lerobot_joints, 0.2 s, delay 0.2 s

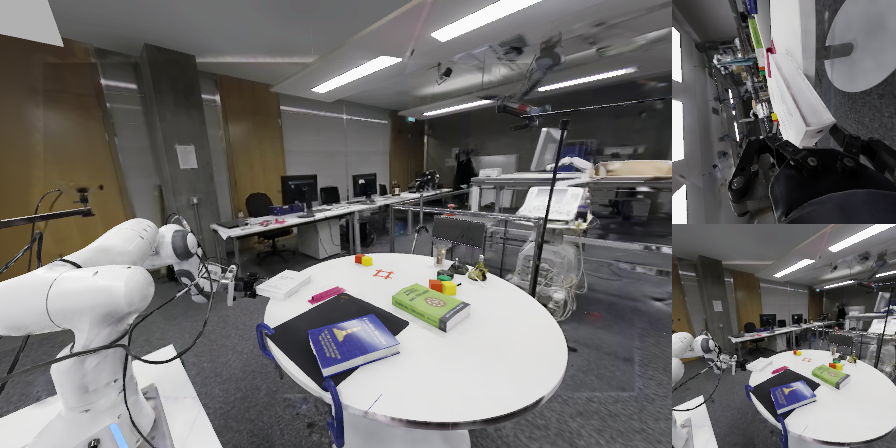R joints 59 76 -6 -61 -75 104 56, 606 445 17, 80 -55 -24, -9 28 -95, 86. Camera 72 -663 587, 67 71 -21, 72 -69 -5
{"j1.pos": 58.8, "j2.pos": 76.3, "j3.pos": -6.4, "j4.pos": -61.2, "j5.pos": -75.1, "j6.pos": 104.0, "j7.pos": 56.1, "grip.pos": 99}

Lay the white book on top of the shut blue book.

{"j1.pos": 58.5, "j2.pos": 78.2, "j3.pos": -6.7, "j4.pos": -58.3, "j5.pos": -75.5, "j6.pos": 104.6, "j7.pos": 54.5, "grip.pos": 98}
